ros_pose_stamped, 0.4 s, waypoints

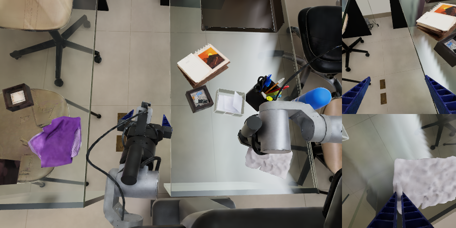R 233 -150 31, 1 -23 -97, -41 -89 20, 9. L 337 223 85, 80 -12 -59, -16 -99 -1, 103. Camera 141 198 841, 25 -7 -97, -2 -100 6
right_pose: {position: {x: 0.2326, y: -0.1495, z: 0.0305}, orientation: {x: 0.972, y: -0.206, z: 0.029, w: 0.111}}
right_gripper: {position: 0.0093}
left_pose: {position: {x: 0.3372, y: 0.2231, z: 0.0852}, orientation: {x: 0.888, y: -0.073, z: 0.454, w: 0.029}}
left_gripper: {position: 0.1034}

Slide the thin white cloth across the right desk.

right_pose: {position: {x: 0.2658, y: -0.0602, z: 0.0504}, orientation: {x: 0.906, y: -0.408, z: 0.005, w: 0.115}}
right_gripper: {position: 0.0000}
